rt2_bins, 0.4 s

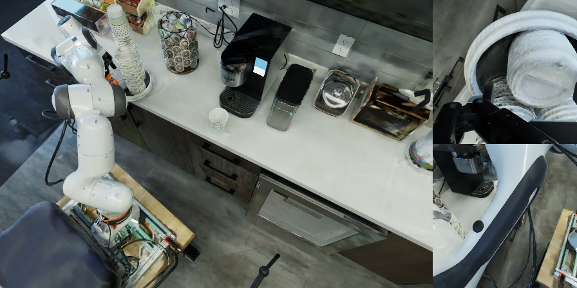R 436 504 104, 19 -21 -96, 70 71 -2, 88. Camera 36 -515 1198, 36 30 -89, 65 -76 1

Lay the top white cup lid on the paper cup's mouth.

0 134 126 122 127 128 129 0
